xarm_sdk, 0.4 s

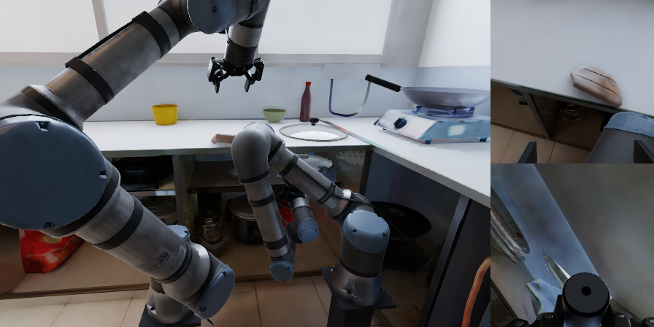R 440 -172 488, 97 -2 25, -23 -50 84, 35. L 203 90 882, 62 16 -76, 25 -97 0, 88. Camera -554 122 935, 93 -9 -35, -10 -100 0
right.set_servo_cartesian([440.2, -171.9, 487.6, 73.3, -29.3, 97.2])
right.set_gripper_position(340)
left.set_servo_cartesian([202.8, 89.8, 882.2, 180.0, -40.1, 14.6])
left.set_gripper_position(850)

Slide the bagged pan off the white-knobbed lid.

right.set_servo_cartesian([437.2, -178.4, 487.7, 73.7, -29.4, 98.4])
right.set_gripper_position(1)
left.set_servo_cartesian([202.8, 89.9, 882.1, 179.9, -40.1, 14.5])
